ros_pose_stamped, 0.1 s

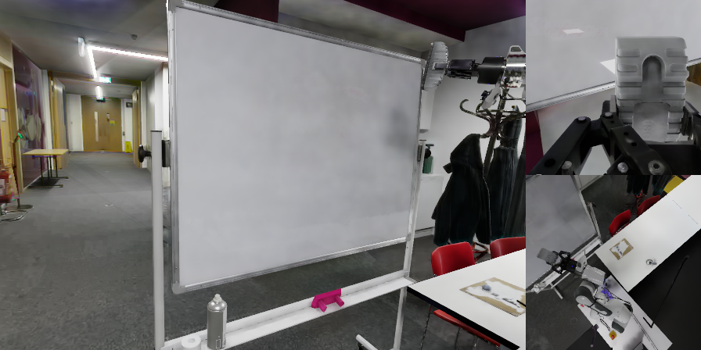R 424 -93 880, 89 44 11, -45 89 6, 56. Camera -144 843 659, 86 -49 -15, -49 -87 4
pose: {position: {x: 0.4240, y: -0.0934, z: 0.8805}, orientation: {x: -0.135, y: 0.652, z: 0.191, w: 0.722}}
gripper: {position: 0.0558}

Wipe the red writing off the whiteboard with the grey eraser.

pose: {position: {x: 0.4148, y: -0.0839, z: 0.8734}, orientation: {x: -0.150, y: 0.650, z: 0.194, w: 0.719}}
gripper: {position: 0.0160}
